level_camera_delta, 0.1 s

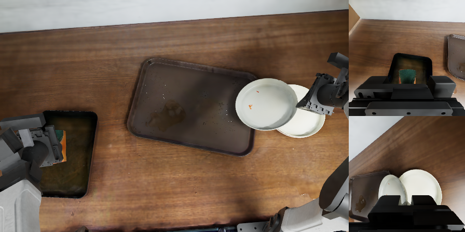R 354 783 334, -17 85 50, 90 34 -27, 2. L -357 786 209, -9 73 68, 99 0 13, 36. Camera 884, -2 93 36, 100 2 0

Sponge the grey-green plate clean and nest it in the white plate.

R547503504503491501498 L506507498501506500464
